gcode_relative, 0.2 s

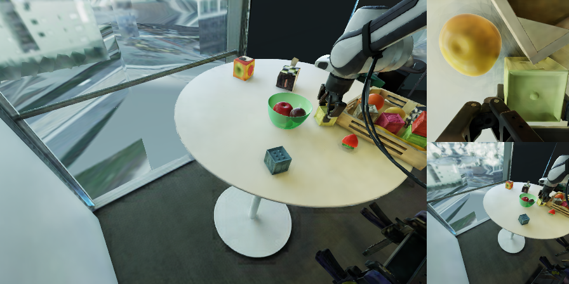R 592 -239 30, -1 0 -100, -85 53 0, 55. Camera 312 441 511, 59 -39 -71, -56 -83 -1

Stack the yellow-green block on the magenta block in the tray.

G91 G1 X-1.7 Y0.3 Z0.4 A-0.1 B0.0 C-0.3 S14.2
